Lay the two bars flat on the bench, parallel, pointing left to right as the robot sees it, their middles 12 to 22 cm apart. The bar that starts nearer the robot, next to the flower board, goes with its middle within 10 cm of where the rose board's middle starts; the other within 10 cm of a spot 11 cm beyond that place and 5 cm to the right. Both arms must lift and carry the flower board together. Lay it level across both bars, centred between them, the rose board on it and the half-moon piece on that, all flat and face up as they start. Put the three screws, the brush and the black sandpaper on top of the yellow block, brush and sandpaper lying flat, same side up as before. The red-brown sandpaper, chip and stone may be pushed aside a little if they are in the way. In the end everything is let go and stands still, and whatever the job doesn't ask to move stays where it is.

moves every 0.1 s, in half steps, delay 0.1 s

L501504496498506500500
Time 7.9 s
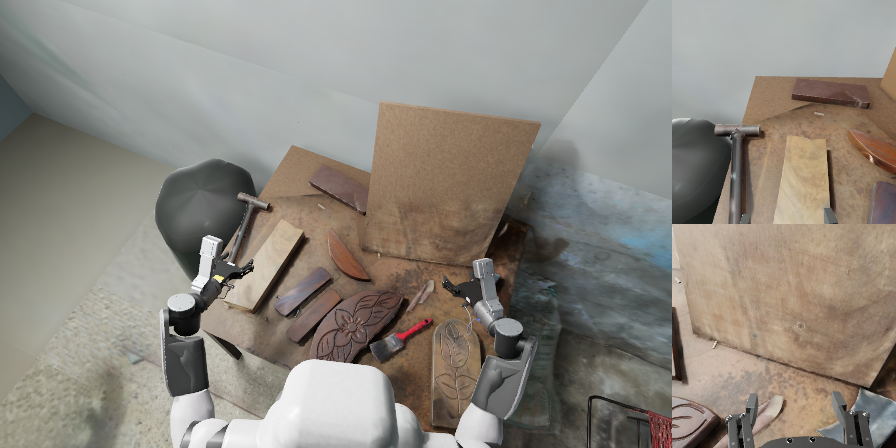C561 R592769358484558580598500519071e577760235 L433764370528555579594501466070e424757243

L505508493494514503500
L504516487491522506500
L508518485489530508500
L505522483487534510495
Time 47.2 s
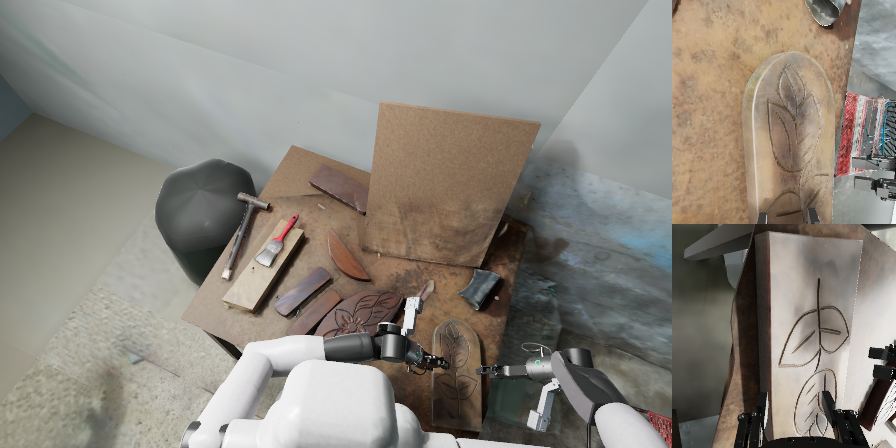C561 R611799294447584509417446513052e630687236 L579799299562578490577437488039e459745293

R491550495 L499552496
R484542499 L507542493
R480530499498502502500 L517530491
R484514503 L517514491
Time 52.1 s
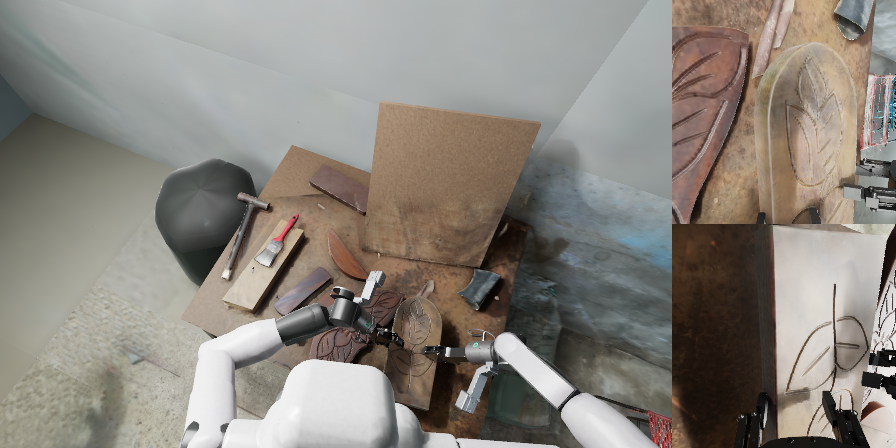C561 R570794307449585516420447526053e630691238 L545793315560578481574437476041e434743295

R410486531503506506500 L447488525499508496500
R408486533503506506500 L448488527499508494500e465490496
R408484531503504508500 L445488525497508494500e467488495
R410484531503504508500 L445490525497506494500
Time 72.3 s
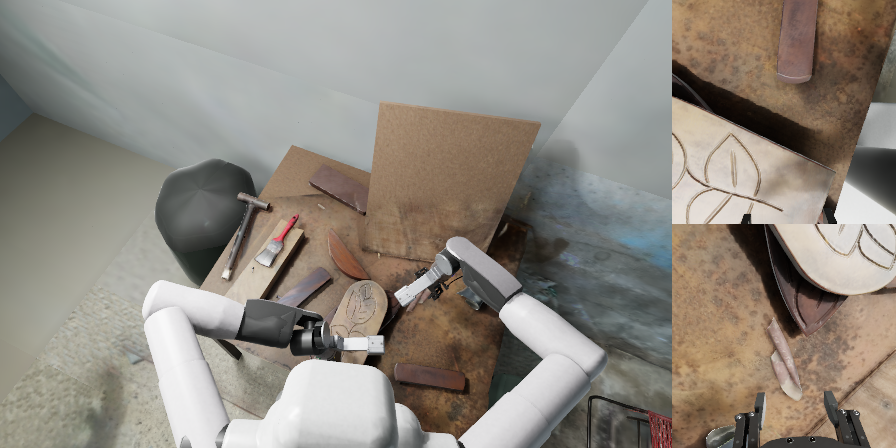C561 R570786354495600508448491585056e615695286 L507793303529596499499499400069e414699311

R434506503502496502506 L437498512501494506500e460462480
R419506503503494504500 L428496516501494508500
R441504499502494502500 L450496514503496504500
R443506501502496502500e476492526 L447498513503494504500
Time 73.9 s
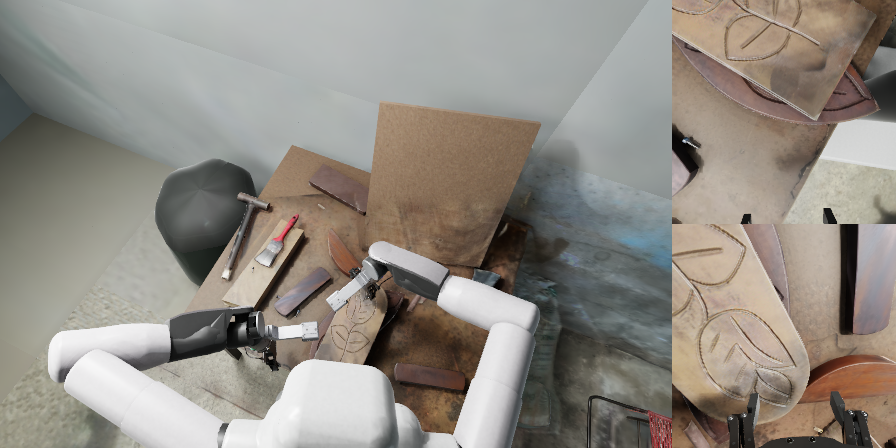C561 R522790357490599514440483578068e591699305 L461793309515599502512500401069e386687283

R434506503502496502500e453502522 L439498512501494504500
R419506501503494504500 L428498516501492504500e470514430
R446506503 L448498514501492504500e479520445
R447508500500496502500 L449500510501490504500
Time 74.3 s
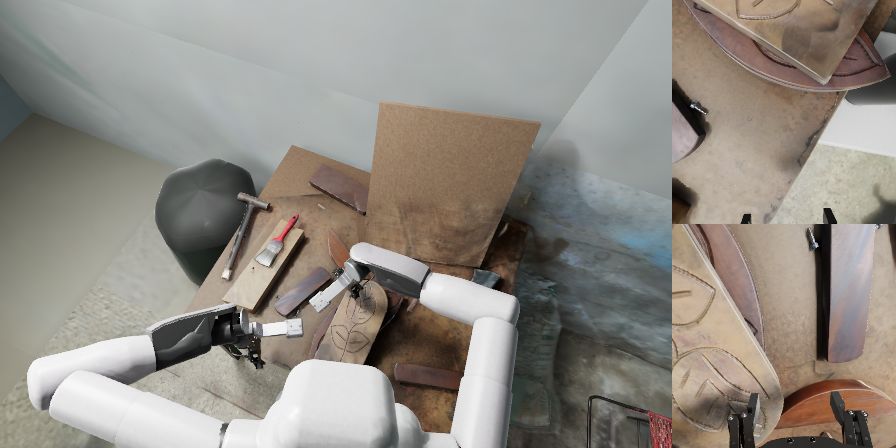C561 R509791358488598515439481577068e582700308 L449793310512599502515500401069e381687273

R434508503502496502500 L437498510501494506500
R421508501503494504500 L427498514499492506500
R443506499 L449498512501492504500
R445510501502496502500 L447500513501492504500
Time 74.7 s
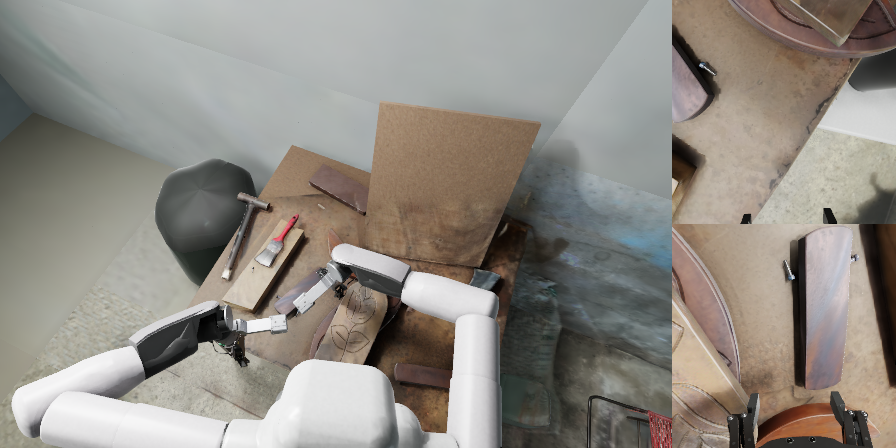C561 R497793358486598516437479575068e573702311 L438793311508600501519499402069e378689263

R434512503 L435500510501494504500
R423514500502496502500 L424500516501492506500
R449510500 L451498510501494504500
R467508499500496502500 L455500511501494504500
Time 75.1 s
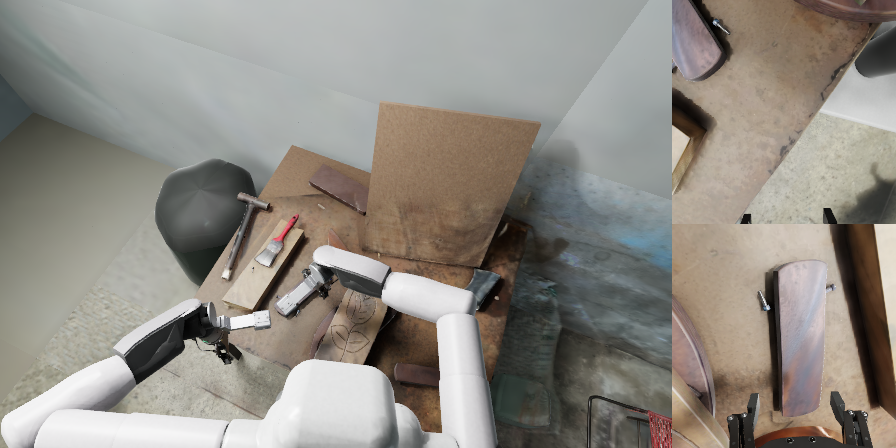C561 R486795359485597517436477573068e563705312 L426793313505600501522499402069e377691256

R474506500 L451500512501494504500
R473506498e481518497 L449500512501494504500
R476506500502498502500e485520496 L459498511
R479506495 L465498510502496502500
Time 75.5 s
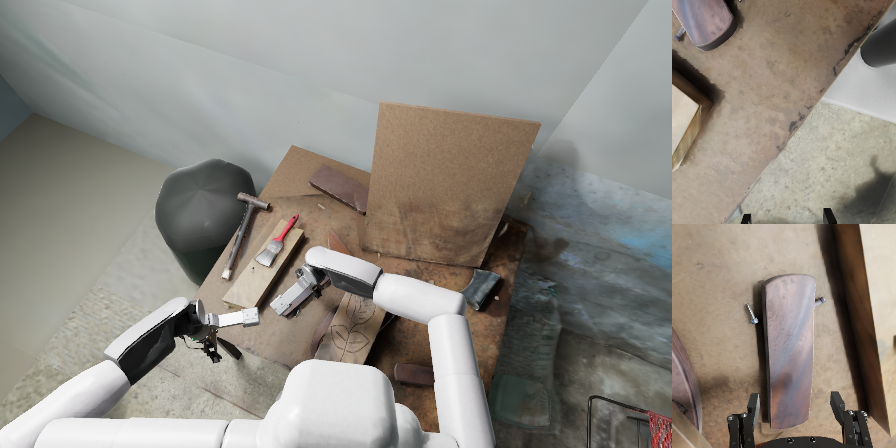C561 R481796360485597518435476572068e558707311 L417793314503600500525499403069e377691252

R487504496 L479498507
R494500499 L483498507e500494500
L483498507500498502500e500492502
L480504501
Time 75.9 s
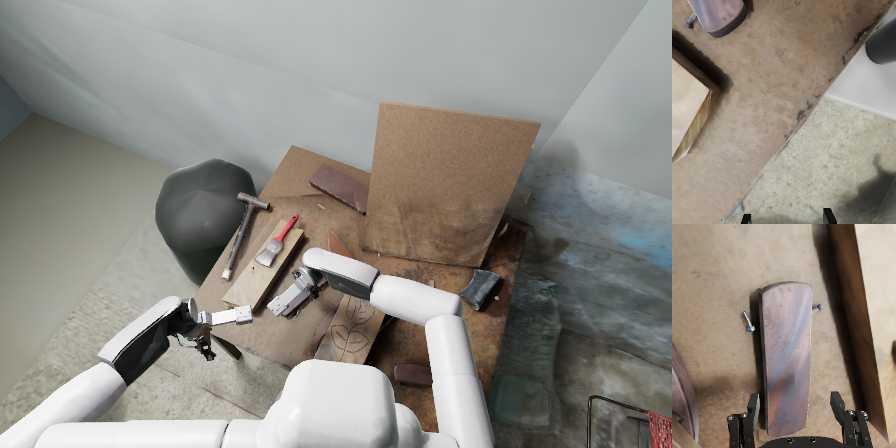C561 R479797359484597518435476572068e557708311 L413793315502600501526500403069e377692250

L484502503
L483500505500498502500
L483500505
L483500505
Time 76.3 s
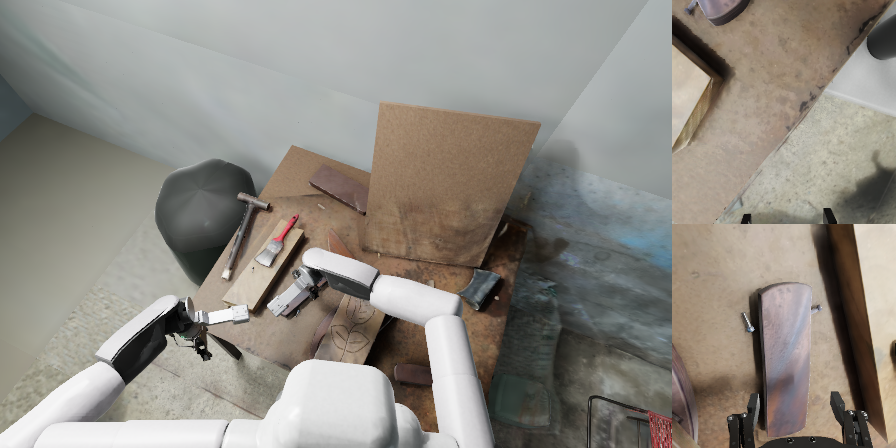C561 R479797359484597518435476572068e557708311 L411793315501600500527499404069e377691250

L488498504
L492498503
L496498503
L496498503
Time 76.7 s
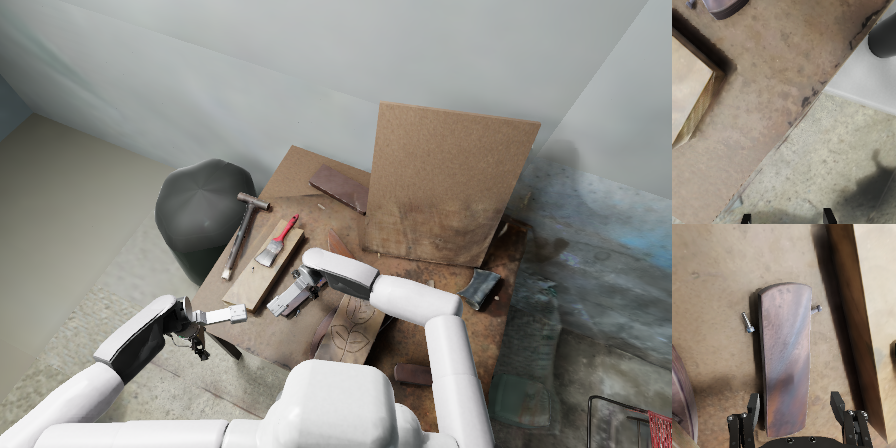C561 R479797359484597518435476572068e557708311 L409793315501600500527500404069e377691250

L496498503
L496498503
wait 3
R496520503
R494540503
R494560501
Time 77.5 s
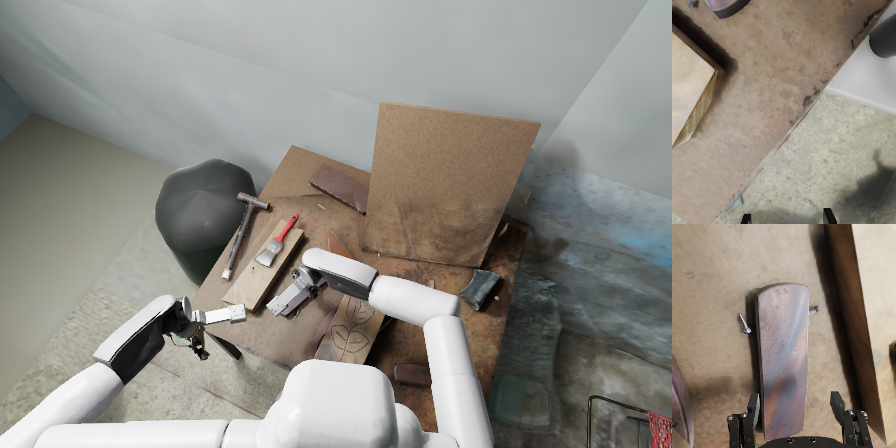C561 R478799360483597518435475572068e556709311 L409793315501600500527500404069e377691249

R494568503
R496556503
R498542500
R500522500e492522489
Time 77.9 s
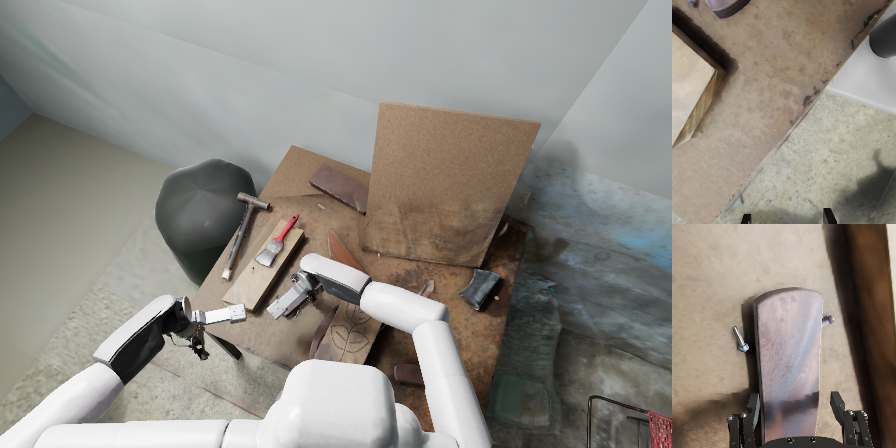C561 R477810361483597518435475572068e551715308 L409793316501600500527500404069e377691249

R502510498e499516494
R499502494496500501472
R504502499498500500472
R502500500500502500481
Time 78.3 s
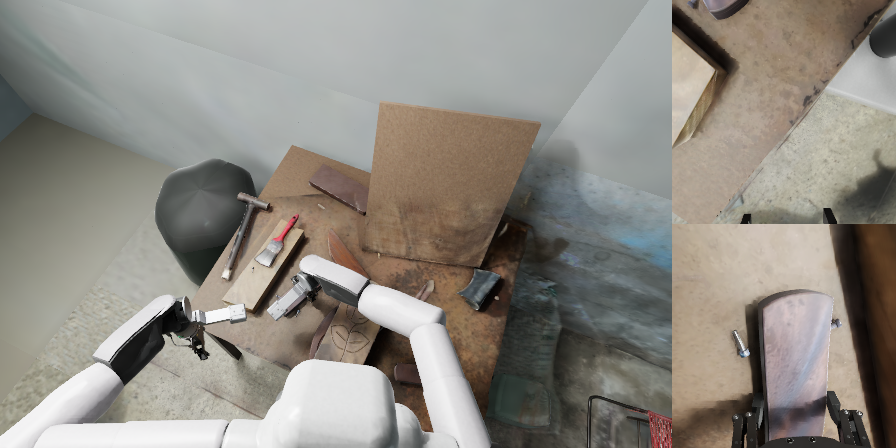C561 R477812361484597518434476571061e549717307 L409793316501600500527500404069e377691249

R502500500500502500481
R500500500500500500481
R500488500
R502474500
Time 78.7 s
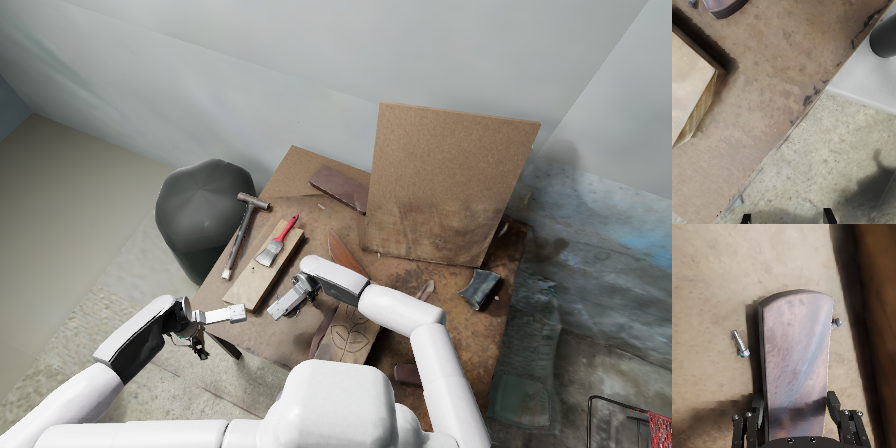C561 R477811361484597518435476572061e550717308 L409793316501600500527500404069e377691249

R502454500
R502442500
R500446500
R502456500
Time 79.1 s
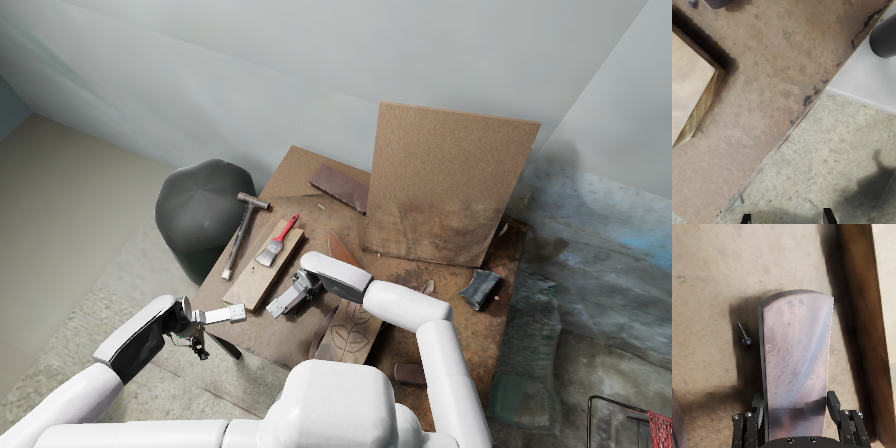C561 R477803360484597518435476572061e553714309 L409793316501600500527500404069e377691249

R502476500
R500490502e504504499
Re502508498
hold
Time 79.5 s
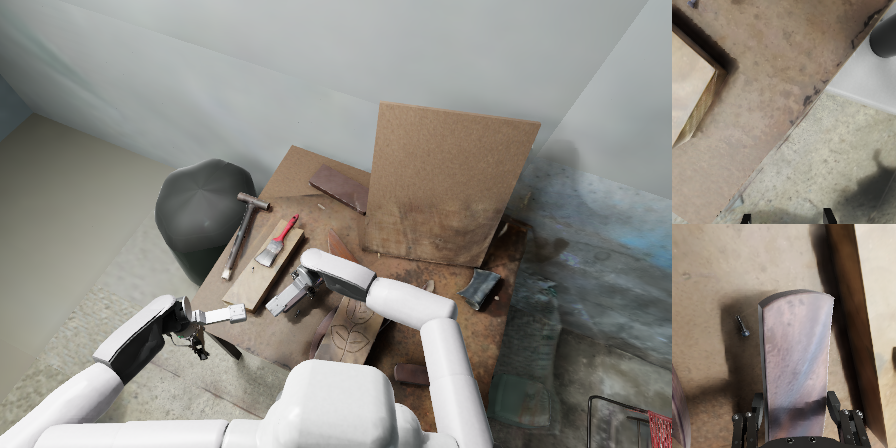C561 R478799360484597518435476572061e555712310 L409793316501600500527500404069e377691249

hold
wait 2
R516486497500504500490
R531474493500506500490
R549466488500510500490
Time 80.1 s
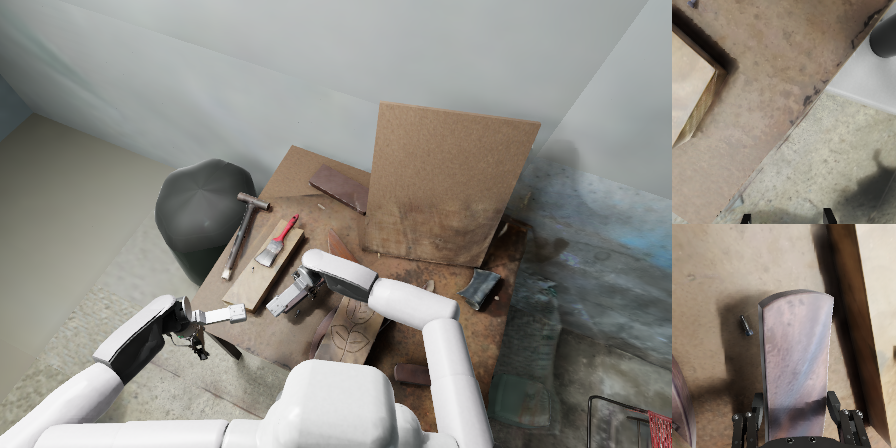C561 R480798359484597518436476573061e558712310 L409793316501600500527500404069e377691249

R558464485500512500490
R560464484500512500490
R562474484500514502490
R566484481500516502490
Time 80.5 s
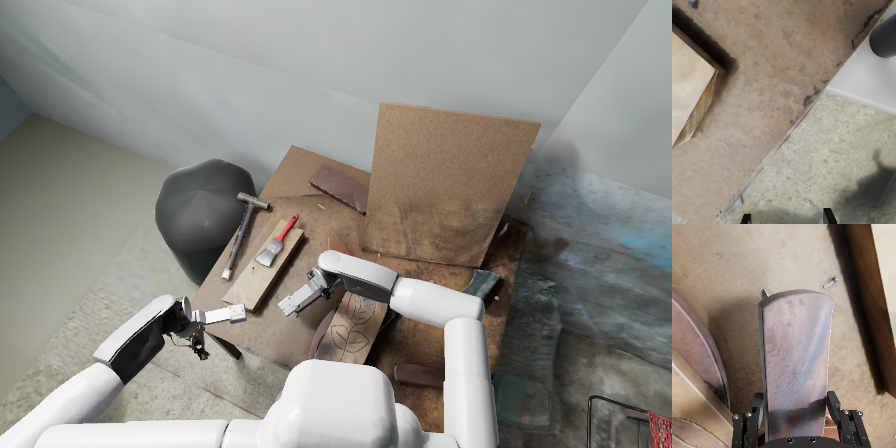C561 R491791356486597519442476578061e571709310 L409793316501600500527500404069e377691249

R570488479500516500490
R544492487500508500490
R544496487500508502490
R558498483500514502490
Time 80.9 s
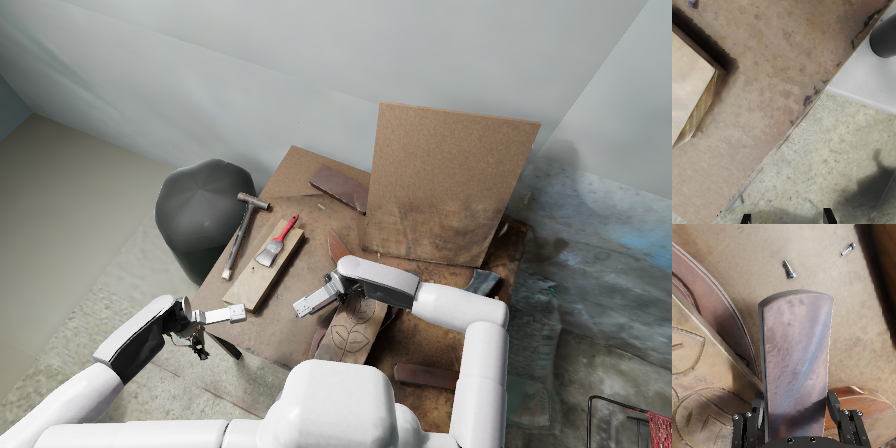C561 R503789353488597521450476583061e582707307 L409793316501600500527500404069e377691249

R572500480500516500490e561488476
R546500484500510500490e538486486
R548500486500510500490
R558500483500512500490
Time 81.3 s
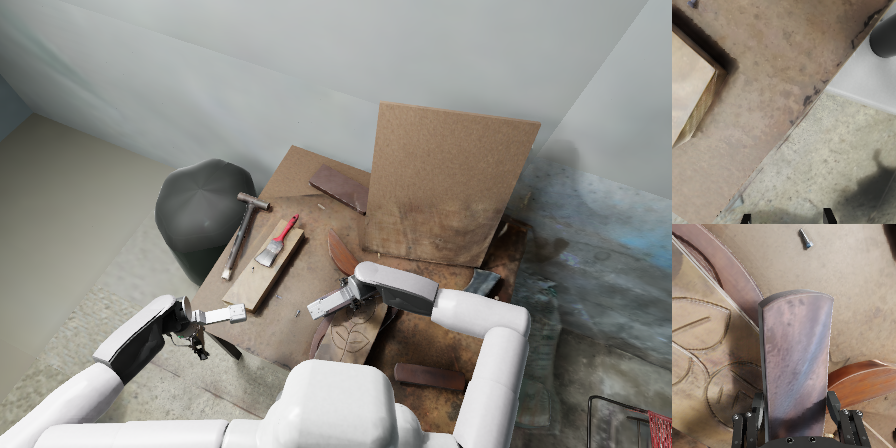C561 R514789349489597522458476587061e592706303 L409793316501600500527500404069e377691249

R574502480500516500490
R546502484500510500490
R548502484498510500490
R558500481500514500490
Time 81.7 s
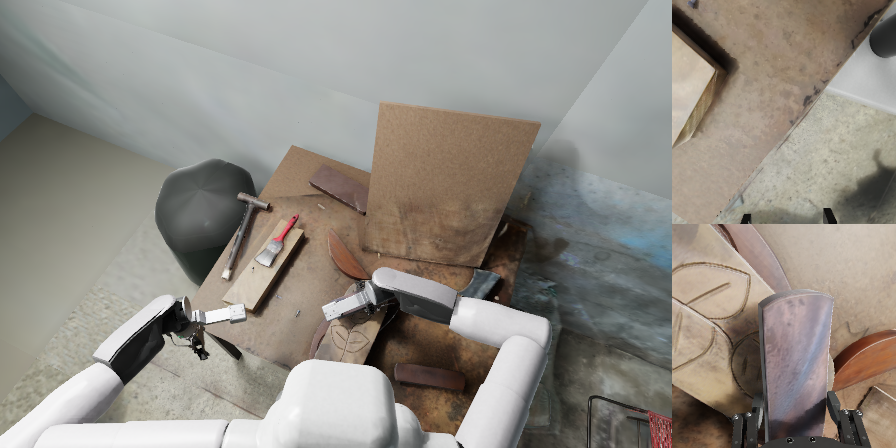C561 R526789346491597523465476591061e601705297 L409793316501600500527500404069e377691249

R574502480500518500490
R544502485500510502490
R546500486500510500490
R558500483500512500490
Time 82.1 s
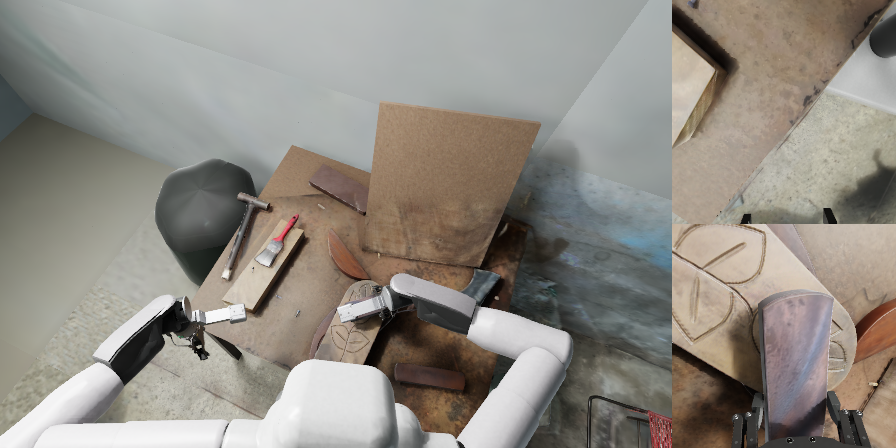C561 R537789343494597523474476593061e609704290 L409793316501600500527500404069e377691249

R572502480500516500490
R548502484500512500490
R546502484500512500490
R558502483500514502490
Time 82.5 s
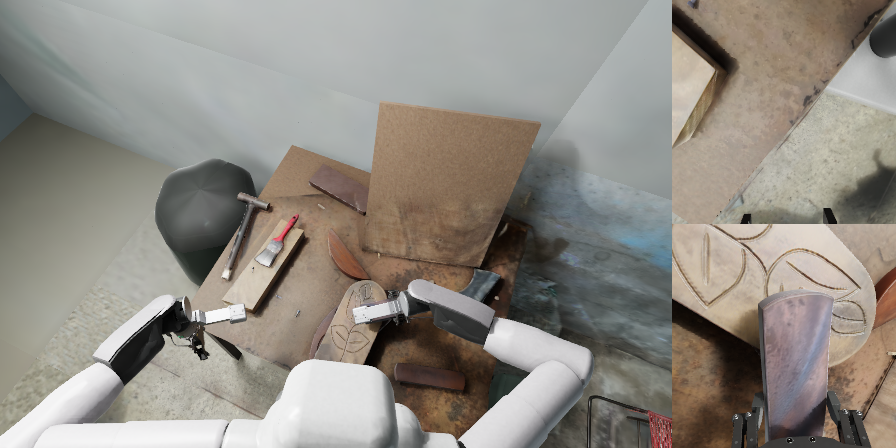C561 R548789339496597524482476595061e616703282 L409793316501600500527500404069e377691249

R574504480500516500490e537502439
R548502486500510500490e524506458
R544506483498510502490
R557508479498512502490
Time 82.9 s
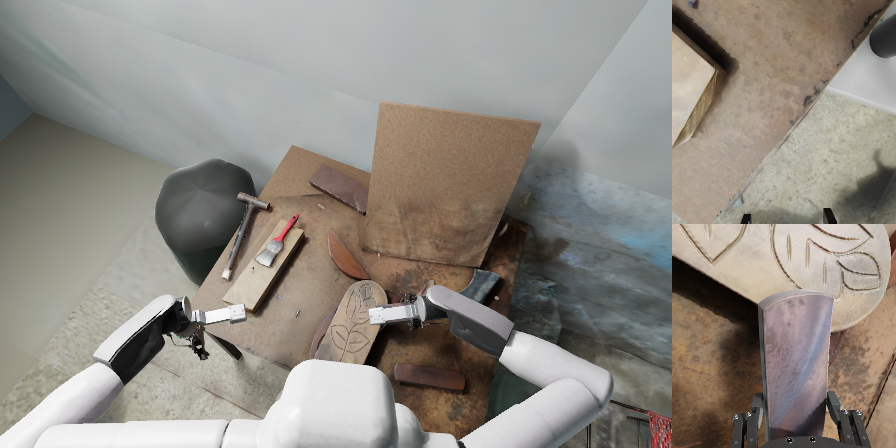C561 R560790336498597524491476596061e622703273 L409793316501600500527500404069e377691249

R573510478500516500490
R546506484500512500490
R544510485500510500490
R556516483500512500490
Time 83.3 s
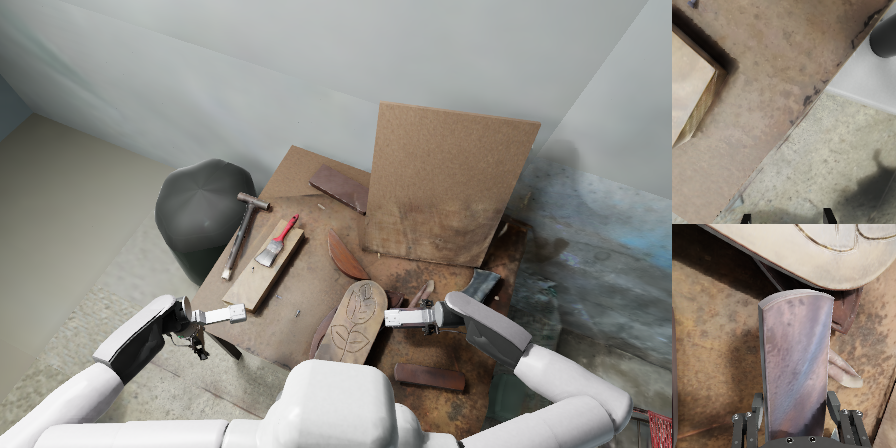C561 R571791333499597524499476597061e626701264 L409793316501600500527500404069e377691249

R571520478498516498490
R548514486500512500490
R542526487500510500490
R546538484500510500490
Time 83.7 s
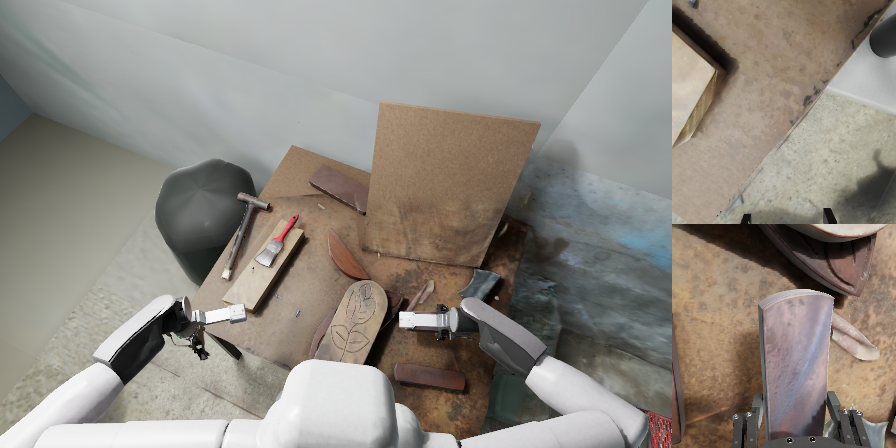C561 R581794330502597525507475597061e628700257 L409793316501600500527500404069e377691249

R552544482498512500490
R534530484498508500490
R517530491
R504534497
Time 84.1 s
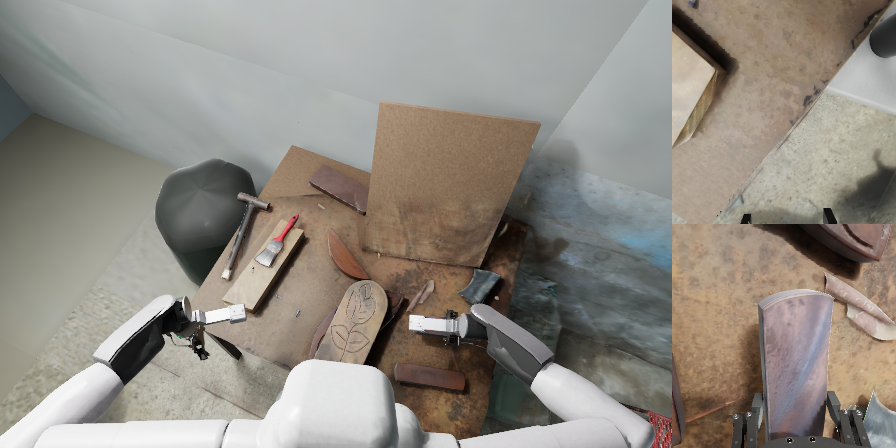C561 R589801328503597525513475596061e629700254 L409793316501600500527500404069e377691249

R501538496
R501530496
R501524496
R499516496
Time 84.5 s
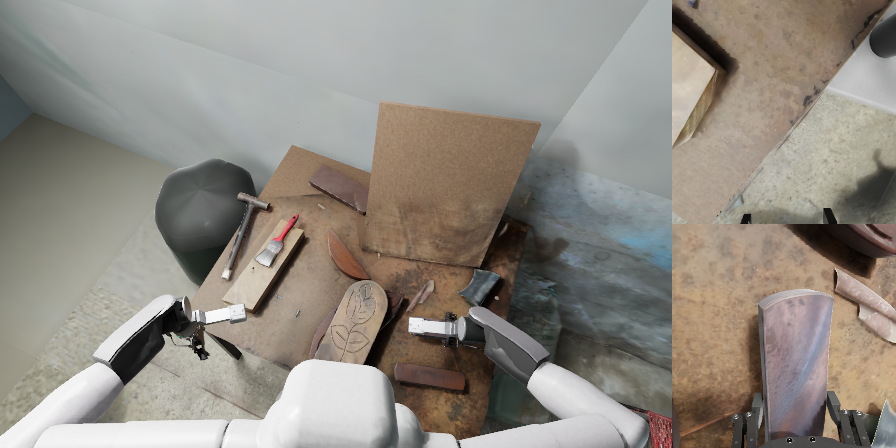C561 R590806328503597524513475596061e628701255 L409793316501600500527500404069e377691249

R497514496
R500516498
R500516498
R500516498
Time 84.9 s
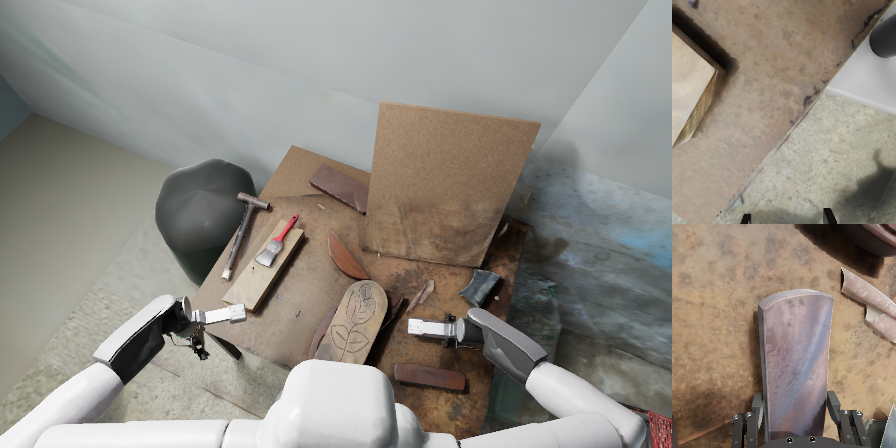C561 R590809327503597524513475596061e628702256 L409793316501600500527500404069e377691249

R498516498e498516500
R498512498e498514498
R497506496
hold
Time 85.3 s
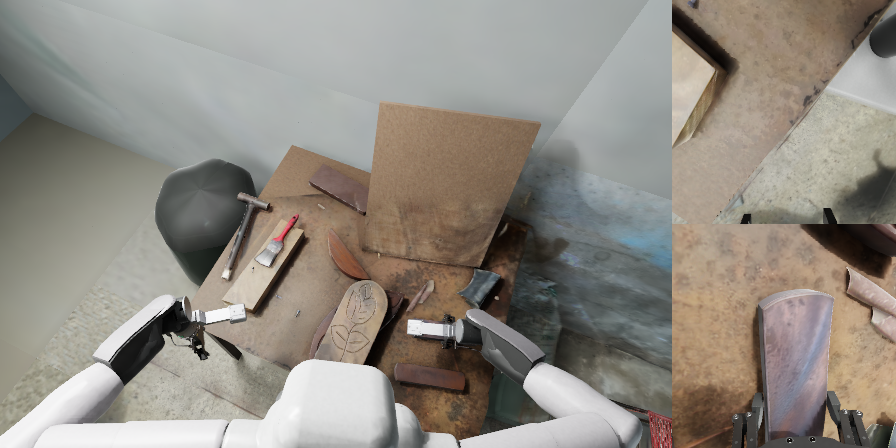C561 R590811327503597524514476596061e628704256 L409793316501600500527500404069e377691249

R500500500500500500514
R500502500500500500511
R500502500500500500509
hold
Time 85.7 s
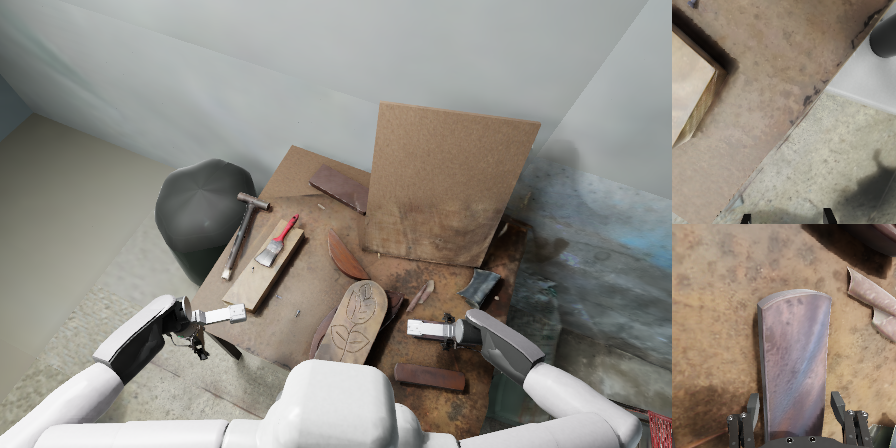C561 R590811327503597524514476596069e628704256 L409793316501600500527500404069e377691249

hold
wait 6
R499486496 L517502507500492500500
R499472494 L532504513500486502500
R501458492 L554506520500484502492
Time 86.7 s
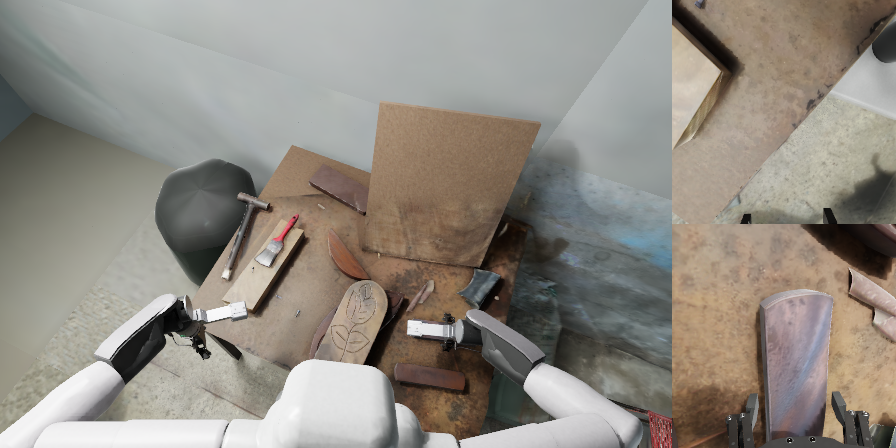C561 R589810327503597524513476596070e628704255 L411793317501600500532500405069e377691252

R501452494 L567508524500482500492
R501458496 L558506521500486500495
R500466498 L556506519498484500486
R499472496 L562508522498480500487
